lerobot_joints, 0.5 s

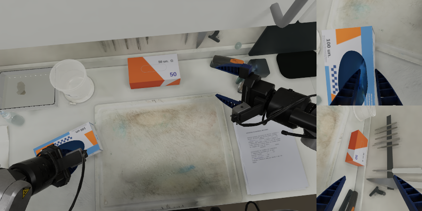R joints -31 -88 54 -114 -26 -6 -120, 441 -189 224, 61 66 -44, 50 10 86, 102. L joints 17 54 5 -128 -122 -70 -38, 276 303 87, 31 -25 -92, -92 -34 -21, 31. Camera 168 30 869, 32 -3 -95, -10 -99 0
{"right_j1.pos": -30.5, "right_j2.pos": -87.7, "right_j3.pos": 54.1, "right_j4.pos": -114.1, "right_j5.pos": -25.6, "right_j6.pos": -6.2, "right_j7.pos": -119.6, "right_grip.pos": 99, "left_j1.pos": 17.2, "left_j2.pos": 54.4, "left_j3.pos": 5.0, "left_j4.pos": -127.8, "left_j5.pos": -122.3, "left_j6.pos": -70.3, "left_j7.pos": -37.7, "left_grip.pos": 30}

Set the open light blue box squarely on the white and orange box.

{"right_j1.pos": -30.5, "right_j2.pos": -87.7, "right_j3.pos": 54.1, "right_j4.pos": -114.1, "right_j5.pos": -25.6, "right_j6.pos": -6.2, "right_j7.pos": -119.6, "right_grip.pos": 100, "left_j1.pos": 10.5, "left_j2.pos": 55.1, "left_j3.pos": -0.7, "left_j4.pos": -129.1, "left_j5.pos": -124.9, "left_j6.pos": -72.7, "left_j7.pos": -42.3, "left_grip.pos": 0}
